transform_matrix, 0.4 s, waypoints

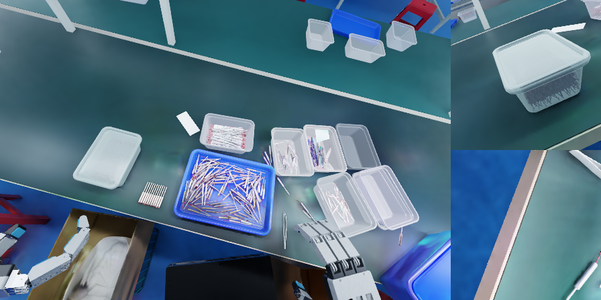R 233 -216 44, 16 10 -98, -87 48 -9, 122, tips -102 -41 148, -151 -184 137, -122 -201 135, -93 -219 133. L 391 472 107, 94 -1 -35, -1 -100 1, 106, tips -104 46 145, -135 172 142, -105 186 141, -74 199 139. Camera 348 62 631, 41 -12 -90, -9 -99 10
right matrix: -0.461 -0.872 0.163 0.233 -0.871 0.480 0.104 -0.216 -0.168 -0.094 -0.981 0.044; gripper: 0.122; thumb: -0.102 -0.041 0.148; index: -0.151 -0.184 0.137; middle: -0.122 -0.201 0.135; ring: -0.093 -0.219 0.133
left matrix: 0.353 -0.012 0.936 0.391 0.005 -1.000 -0.015 0.472 0.936 0.010 -0.353 0.107; gripper: 0.106; thumb: -0.104 0.046 0.145; index: -0.135 0.172 0.142; middle: -0.105 0.186 0.141; ring: -0.074 0.199 0.139

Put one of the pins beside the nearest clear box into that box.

right matrix: -0.460 -0.873 0.163 0.224 -0.872 0.478 0.102 -0.233 -0.167 -0.095 -0.981 0.069; gripper: 0.126; thumb: -0.101 -0.041 0.148; ring: -0.093 -0.218 0.133
left matrix: 0.353 -0.013 0.936 0.391 0.005 -1.000 -0.015 0.472 0.936 0.010 -0.353 0.106; gripper: 0.109; thumb: -0.103 0.046 0.144; middle: -0.105 0.185 0.141; ring: -0.074 0.197 0.139
